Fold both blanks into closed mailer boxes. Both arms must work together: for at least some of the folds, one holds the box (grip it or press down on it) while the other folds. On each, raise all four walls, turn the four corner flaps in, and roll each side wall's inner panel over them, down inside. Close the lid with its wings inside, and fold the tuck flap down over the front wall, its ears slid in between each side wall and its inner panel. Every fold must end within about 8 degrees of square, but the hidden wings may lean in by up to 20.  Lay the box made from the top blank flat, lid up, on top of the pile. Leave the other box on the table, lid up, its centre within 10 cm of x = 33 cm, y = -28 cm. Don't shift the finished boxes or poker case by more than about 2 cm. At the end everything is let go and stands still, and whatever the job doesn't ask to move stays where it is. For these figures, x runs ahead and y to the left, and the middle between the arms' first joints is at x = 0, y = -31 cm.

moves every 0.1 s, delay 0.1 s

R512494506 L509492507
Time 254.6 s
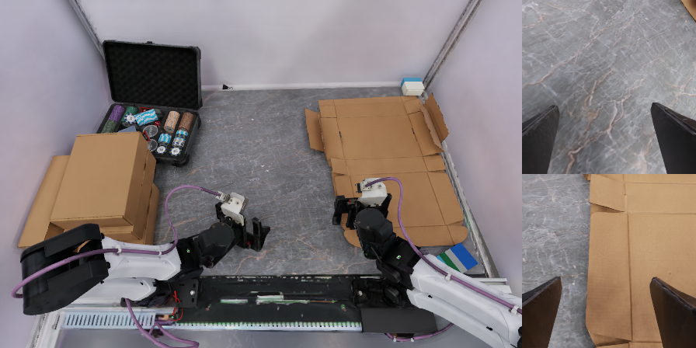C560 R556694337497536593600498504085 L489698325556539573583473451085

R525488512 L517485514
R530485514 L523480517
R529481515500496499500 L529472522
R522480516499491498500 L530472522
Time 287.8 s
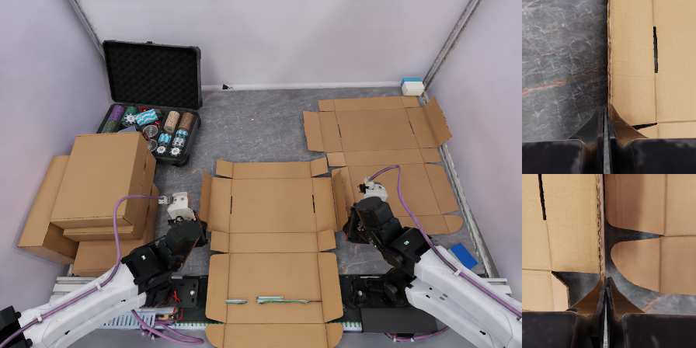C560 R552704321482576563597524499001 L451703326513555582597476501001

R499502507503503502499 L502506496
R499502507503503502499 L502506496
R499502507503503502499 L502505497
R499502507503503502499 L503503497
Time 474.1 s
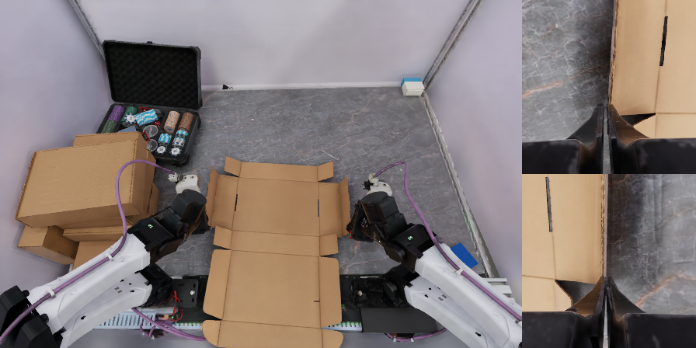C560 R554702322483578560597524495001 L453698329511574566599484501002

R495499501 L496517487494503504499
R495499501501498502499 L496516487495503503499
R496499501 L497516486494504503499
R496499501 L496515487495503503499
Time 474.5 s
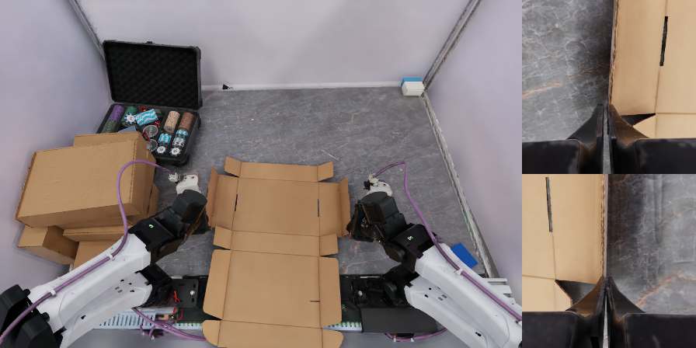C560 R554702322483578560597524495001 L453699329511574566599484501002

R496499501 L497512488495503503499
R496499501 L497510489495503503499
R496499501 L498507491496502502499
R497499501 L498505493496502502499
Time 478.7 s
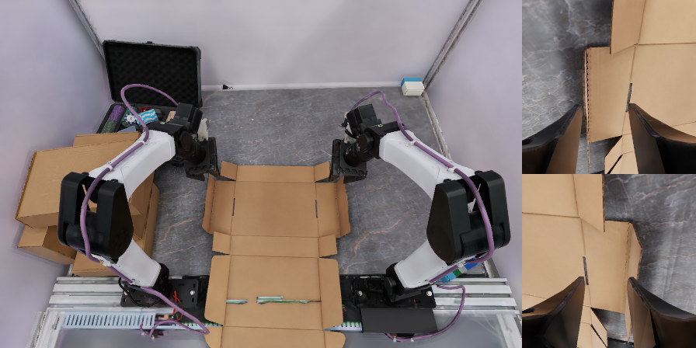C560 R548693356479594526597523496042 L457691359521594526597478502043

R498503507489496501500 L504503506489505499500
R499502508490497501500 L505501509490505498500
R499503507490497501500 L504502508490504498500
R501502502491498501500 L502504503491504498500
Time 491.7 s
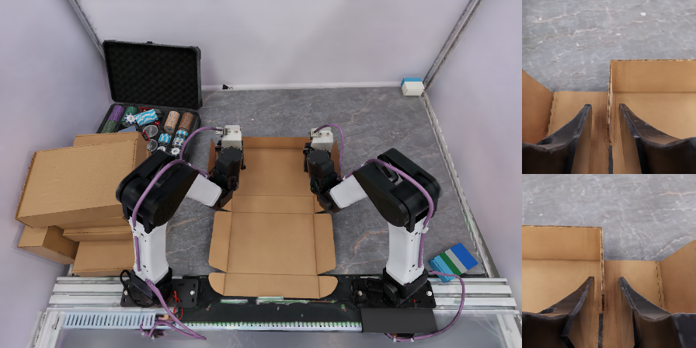C560 R535703386504529596600496497024 L470702389499529596600503500025

R494495502502498504500 L506504498498503497500
R494494502502498504500 L505504498498503497500
R494494502502498504500 L505504498498503498500
R494490489499498504500 L505500484495503498500
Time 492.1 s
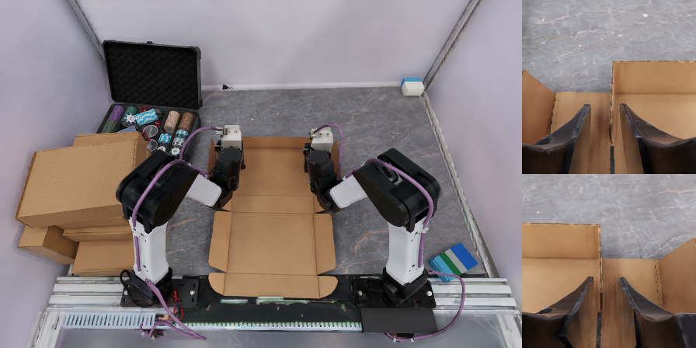C560 R536703386504530595600496497025 L470701389499528596600503500026

R495487475497498504500 L503495469493502498500
R497486472496499503500 L500493467493501499500
R495481466495499503500 L504481464494500498500
R496482464494500502500 L504478463495499497500
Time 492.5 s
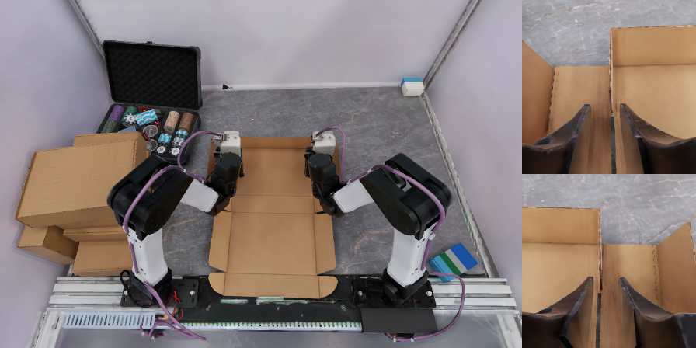C560 R535701381502532595600498499025 L470703382502535594600503497026

R501490465493501500500 L499486466494498499500
R506492461492502502526 L493489461492498497525
R510494458491502504526 L490491460491497495525
R512495451490502506519 L487492453490497493519
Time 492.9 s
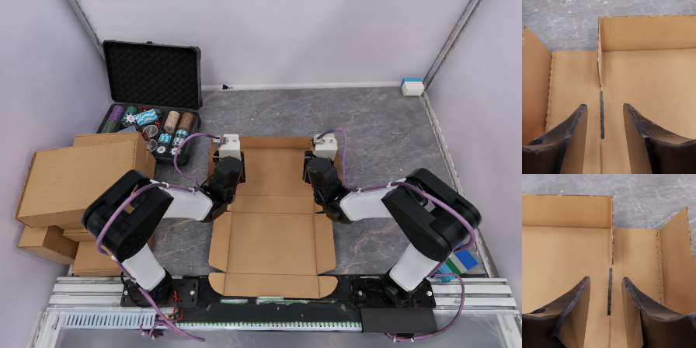C560 R533696371499537593600501501040 L471697372505539592600499495041

R509495462492502506500 L491492463492498494500
R508496462491502506500 L492493462492498494500
R510499459490502506500 L491497459490498494500
R511500450488501506500 L490498450489499493500
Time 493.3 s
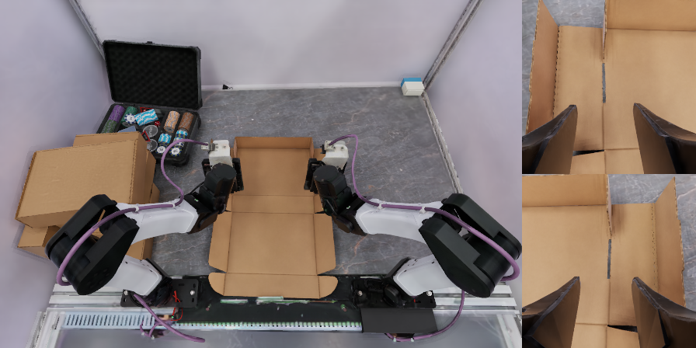C560 R535692360496542591600509500050 L469693362507544590600491497051

R509499459491501505500 L491497460491499495500
R505507459491501506506 L495504460492499494506
R503518457490500505506 L498514459491499494506
R502523454490500505505 L499519455491500494500
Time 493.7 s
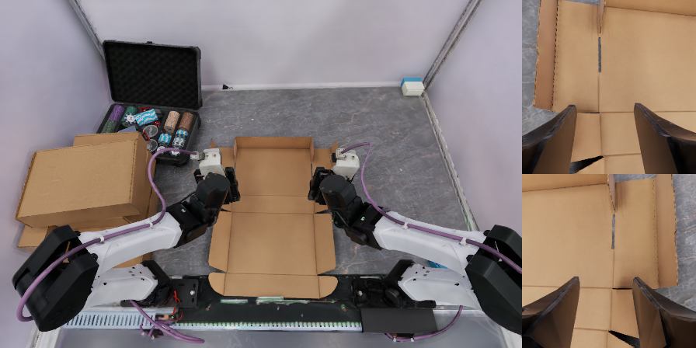C560 R535689349491546588598518500053 L468690350512548587598483496055

R503515466493501504500 L497512467494498495500
R504510474496503504500 L496506475496497496500
R506509479497504503500 L495506480497496497500
R506509478497503502500 L495507479497497498500
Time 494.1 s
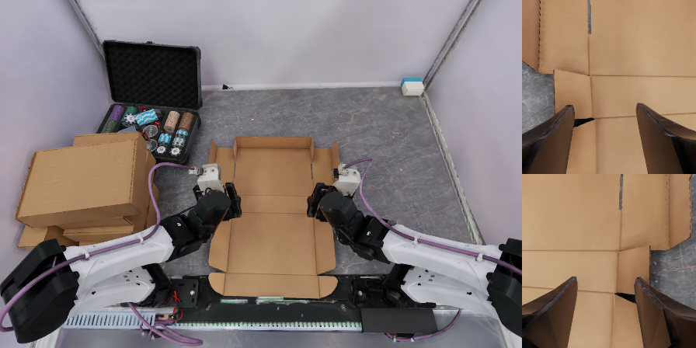C560 R533693338486551585597525502055 L470693340517553583597476495057

R507507481497503502500 L494506481497497498500
R507506485498504501500 L493504485498496498500
R508506487498504500500 L493504487498496499500
R508507488498503499500 L493505488499496500500
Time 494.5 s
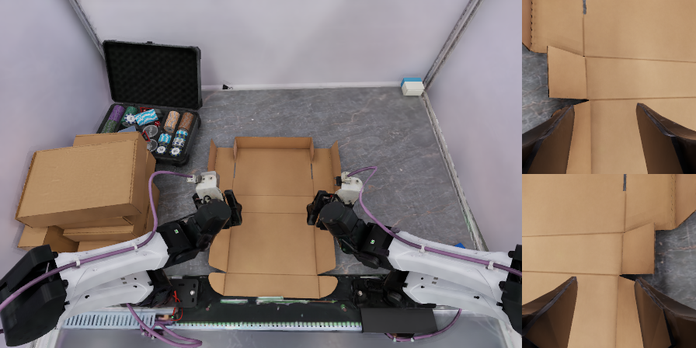C560 R533694333483552584596530501055 L470694335520554582596472496057

R508507488499503499500 L493505489499497500500
R508506489 L493504490499497500500
R508506490499503499500 L492503492500497500500
R509505494500503498500 L493502495500497501500
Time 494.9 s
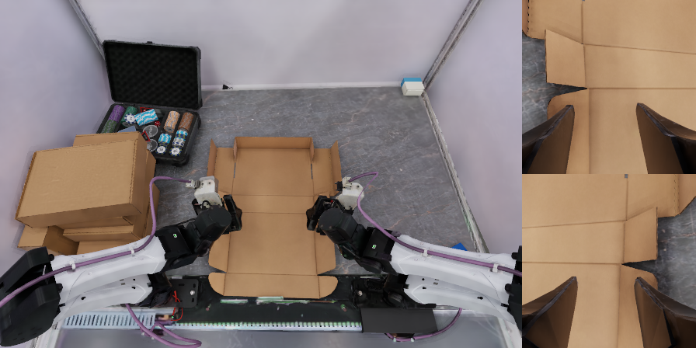C560 R532695330482553583595532501055 L471695331521555581595469496057

R510504497500503498500 L492502497500497502500
R509504498500502497500 L493502499500497503500
R508504498500502497500 L493501499501497503500
R508503499500502497500 L493501499501497502500
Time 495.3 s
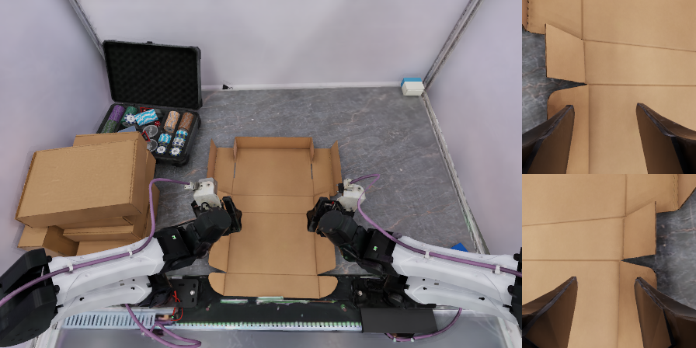C560 R532695329482553583595533500055 L470695331521555581595469497057

R508503499500502497500 L494500500501497502500
R507503499500502497500 L495500500
R505502499 L497500500
R503501499
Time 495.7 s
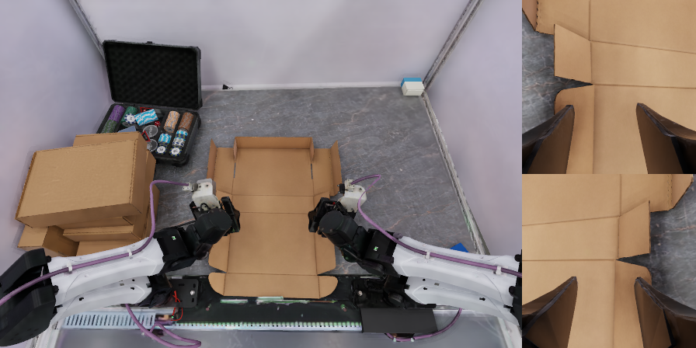C560 R534696329484553583595531498055 L469695330517555582596471499057

hold
hold
hold
hold
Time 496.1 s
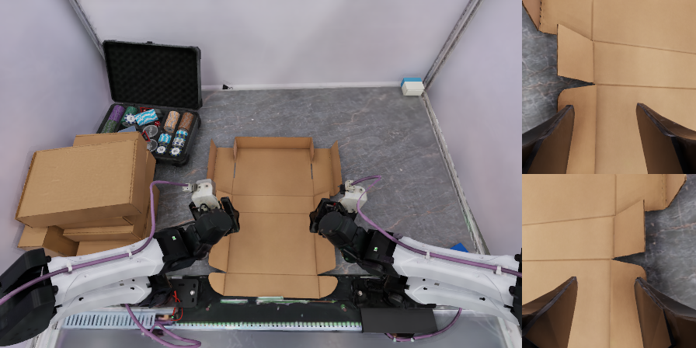C560 R535696329485553583595530498055 L468695330517555582596471500057

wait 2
R496511498500501500500 L499511498
R493522495500503500500 L497523496500501500500
R494525495 L497526496
R495519499501503502500 L500521499
R497510504503503504500 L505511503502501497500
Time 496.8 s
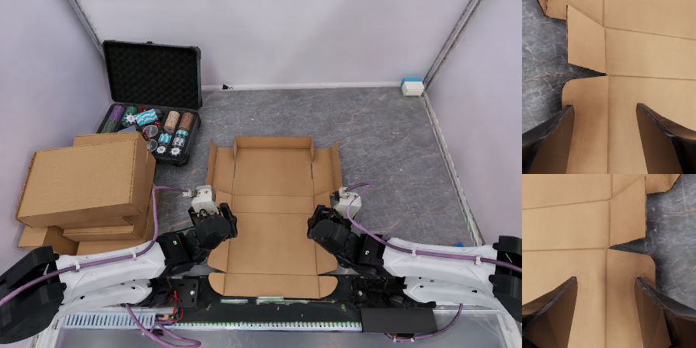C560 R535705325489557581597524497055 L466703328515557581597474500057

R494502507504503507500 L507507504502501496500
R495505506503502505500 L505509503502501497500
R496508504502501504500 L504510502501501497500
R496504504502501503500 L504507502
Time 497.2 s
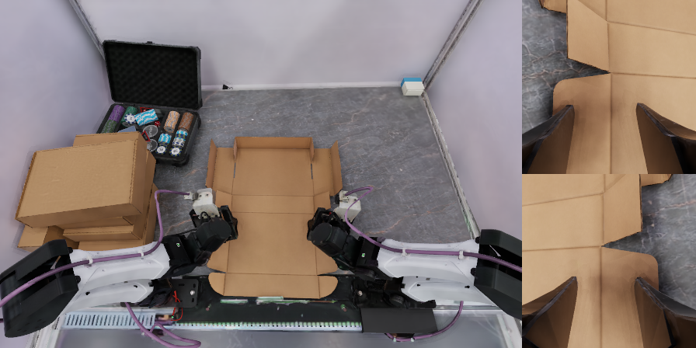C560 R534706327488554583596528496055 L466706329516556581596473499057

R497504502 L504503502
R500497500 L502494501
R502489499 L500487501
R503482498 L499480501
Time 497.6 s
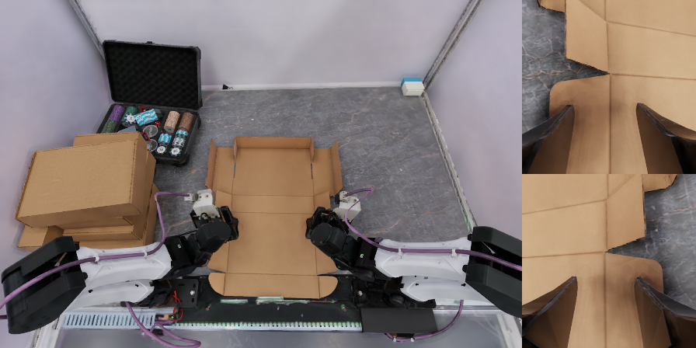C560 R534705327488552585596529495055 L466705329517554582596471499057

R502476499 L499475501
R504483505 L497482507
R507491511 L492492511498501503500
R510500514497498498500 L488502515498502504500
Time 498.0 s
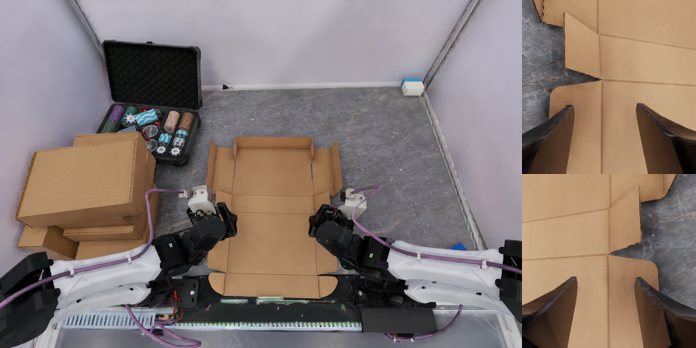C560 R536700328489551585595531494055 L465699330518553583595468500057

R509503515498497499500 L490503516498504503500
R501503515499495501500 L497503516499505501500
R495504515500494502500 L504504517500505499500
R489502517501494503500 L509505516501506499500
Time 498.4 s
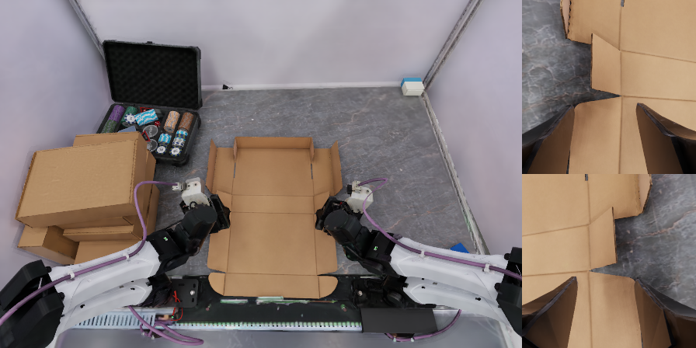C560 R541701332492553584595529491055 L461700335515555582595470503057

R487502518502495504500 L510504518502505498500
R487500519503495505500 L509501520504505496500
R487499521503496506500 L509499521504504495500
R486498521504496506500 L509499522505504495500
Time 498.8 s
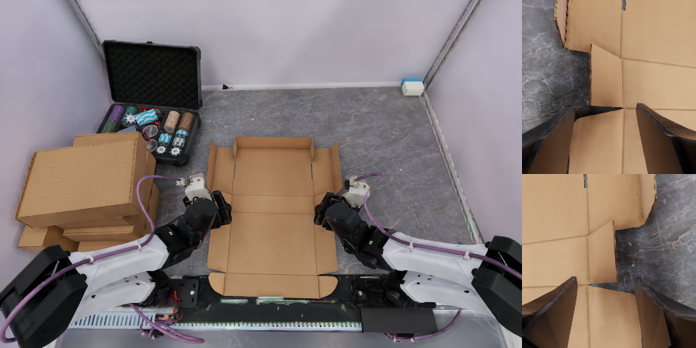C560 R540704337491553584595530491055 L462703339515556582595469503057

R486498522504496506500 L510498522505504495500
R480494517504495503500 L516495517505504499500
R476490514503496499500 L522492512504504503500
R471486511503496496500 L526488509504504506500
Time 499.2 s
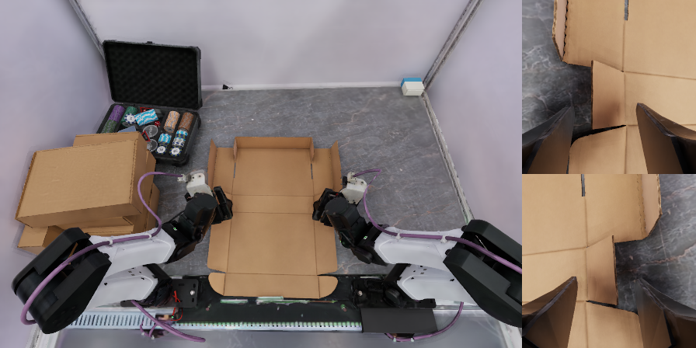C560 R539706340491553584595530491055 L462706342516556581595469503057

R471485510503497495500 L527485511505503507500
R480489508502499494500 L518489509504500507500
R491494506501500494500 L508495507502499507500
R496495505504501494465 L502497504505498507465
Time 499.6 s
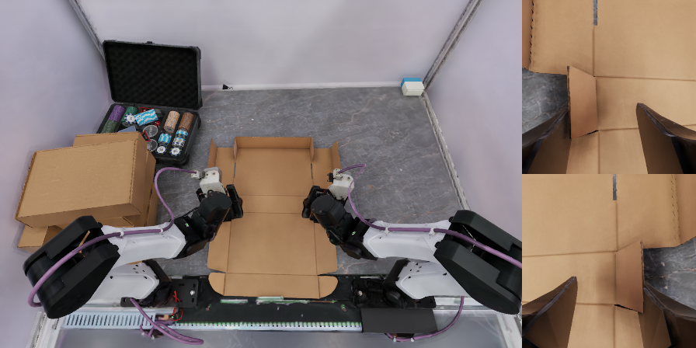C560 R532703342491552585597525495055 L470703343516554583597475498057

R497494504508501493465 L500496504508498507465
R497494503511501492474 L501495503511499508474
R497492503513501492500 L500494503513499508500
R500492504514502492500 L497495503514498509500
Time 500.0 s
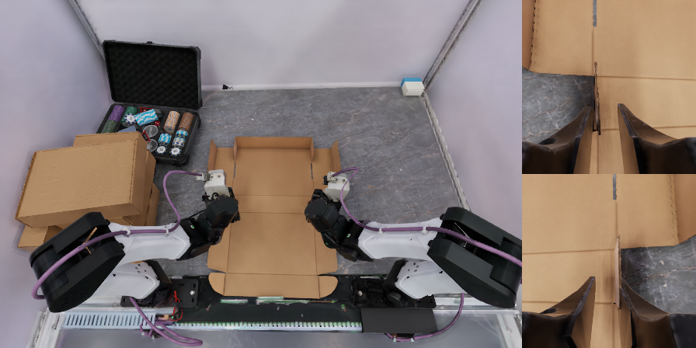C560 R531704341494549587598519496021 L471703343513550586598480497022

R502492503515503492500 L496495503515497509500
R502492503515503492500 L497493503516497509500
R502492503515503493500 L497492503516497508500
R502490504515503493500 L497490504516497508500
